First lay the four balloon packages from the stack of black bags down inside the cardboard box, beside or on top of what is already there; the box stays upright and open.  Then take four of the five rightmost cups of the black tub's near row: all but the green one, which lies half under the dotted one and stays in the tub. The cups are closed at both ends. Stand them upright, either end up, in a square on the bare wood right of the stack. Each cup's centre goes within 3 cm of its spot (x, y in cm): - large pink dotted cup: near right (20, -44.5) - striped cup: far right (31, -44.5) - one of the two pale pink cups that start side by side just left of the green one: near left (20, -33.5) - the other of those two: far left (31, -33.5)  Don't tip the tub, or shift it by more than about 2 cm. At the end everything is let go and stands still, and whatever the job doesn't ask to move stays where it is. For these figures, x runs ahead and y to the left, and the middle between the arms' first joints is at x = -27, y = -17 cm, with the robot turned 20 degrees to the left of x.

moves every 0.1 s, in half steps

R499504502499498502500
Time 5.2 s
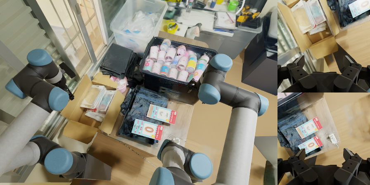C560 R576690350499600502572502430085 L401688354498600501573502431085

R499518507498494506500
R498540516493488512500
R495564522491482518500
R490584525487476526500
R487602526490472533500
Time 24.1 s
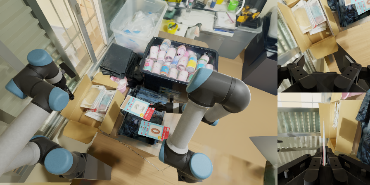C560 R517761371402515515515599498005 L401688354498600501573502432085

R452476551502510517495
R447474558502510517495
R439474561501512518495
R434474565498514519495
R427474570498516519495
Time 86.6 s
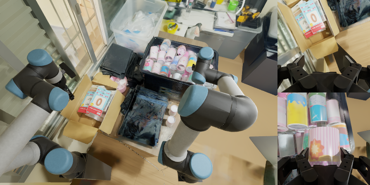C560 R610724416527593523589485456065 L401688354498600501573502432085

R489426420492524527490
R489428420490524525490
R489428420490524525490
R488428422492524527490
R493452451496514518490
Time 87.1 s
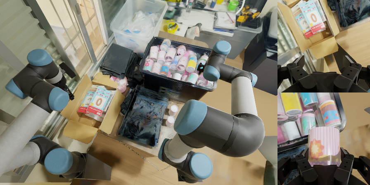C560 R607709398510599512581499441065 L401688354498600501573502432085

R498476480499506507490
R503494502
R502496501
hold
hold
R508526493496504505490
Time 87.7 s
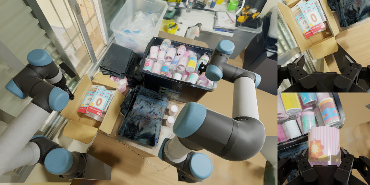C560 R607708396508599512580500440065 L401688354498600501573502432085

R522598469486518524490
R534690428472538549490
R529758383462558574490
R512680410474544553490
R489676395472554562490
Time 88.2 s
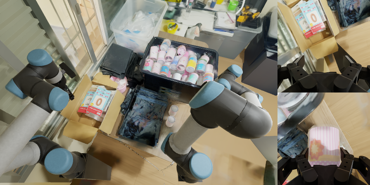C560 R612746379471596495555512417065 L401688354498600501573502432085

R461672378470566573490
R432702344462590600490
R416638378469586590490
R422584415475572574490
R448540454484548549490
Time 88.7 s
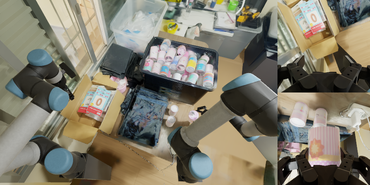C560 R598778354420559511491506401065 L401688354498600501573502432085

R475516480493522522490
R491504495498506506490
R496502499
R494500498
R494500498
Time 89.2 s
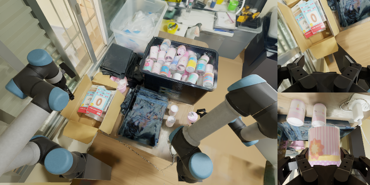C560 R596779352418555515485503401065 L401688354498600501573502432085

R496500499
hold
hold
R502512501
R505544507499502502490
R507590513500504503490
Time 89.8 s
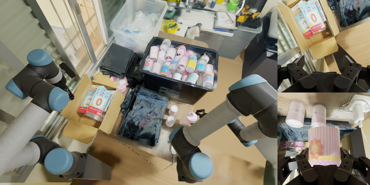C560 R597784353417554515484503401065 L401688354498600501573502432085

R505630517499504504490
R496656512498504506490
R482666506498504506490
R470656499498506506490
R468630495499504504490
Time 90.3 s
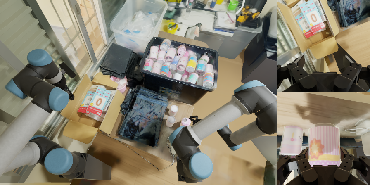C560 R593818354416551517480501402065 L401688354498600501573502432085

R477586494
R490540497
R499510502
hold
hold
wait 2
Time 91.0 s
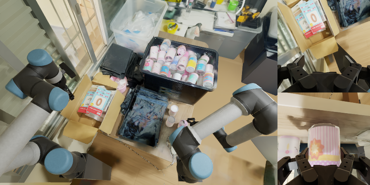C560 R591825354415550518480500402065 L401688354498600501573502432085

R500498500500500500514
R500496500500500500512
R525454494500500500512
R551414490500500500505
R563380494502496494500
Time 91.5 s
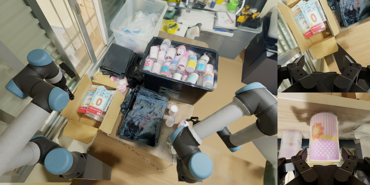C560 R596816353415550517480500402077 L401688354498600501573502432085

R558380500506490489500
R539384513510480477500
R527390521514474473500
R512398530516472467500
R512402530516472470500
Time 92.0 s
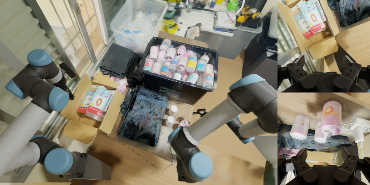C560 R604791357424564510497511401077 L401688354498600501573502432085

R509406530515470468500
R512406530515470468500
R512406533516470467500
R514404531518472468500
R512404533518470468500
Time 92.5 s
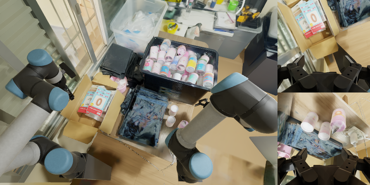C560 R606770364440580503524521405077 L401688354498600501573502432085

R514404531516470467500
R514404534516470467500
R515404532515472468500
R514404534516472470500
R514404534515470468500
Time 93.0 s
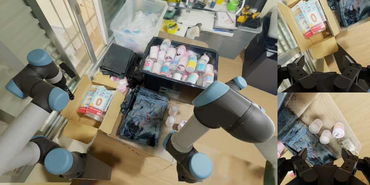C560 R609748372461592502550523417077 L401688354498600501573502432085

R510438520512480479500
R505470509505492491500
hold
hold
hold
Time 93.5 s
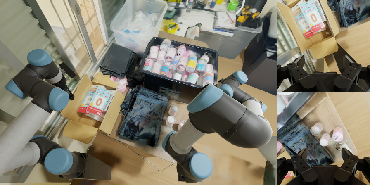C560 R610743374467594503556523420077 L401688354498600501573502432085

hold
R508500509502494494500
R529496538510482480500
R554490581520464465500
R571478620528450451500
R574464645530444442500
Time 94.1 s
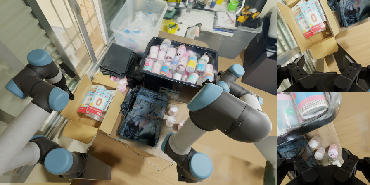C560 R620740390488599511577516439077 L401688354498600501573502432085

R565452656531444438500
R550444649529450441500
R532448624523460452500
R517464582515474468500
R506484538506488487500
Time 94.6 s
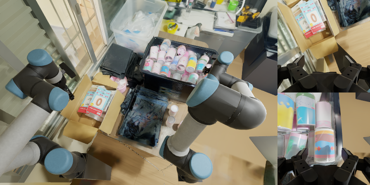C560 R629729417518594530594492468077 L401688354498600501573502432085

R501498508
hold
hold
hold
R507540508
R518612519
